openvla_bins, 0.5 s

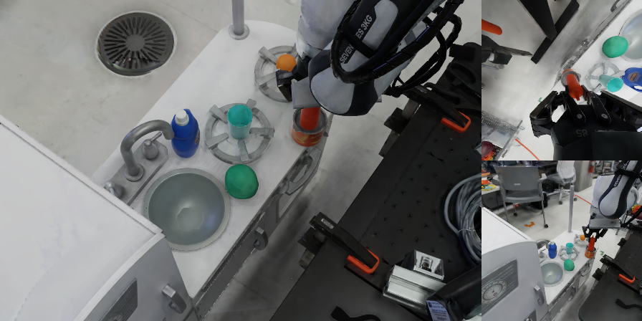R 128 -108 1084, 0 41 91, -99 10 -4, 35. Camera 1077, 0 -40 -92

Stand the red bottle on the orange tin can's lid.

128 128 128 128 127 128 186
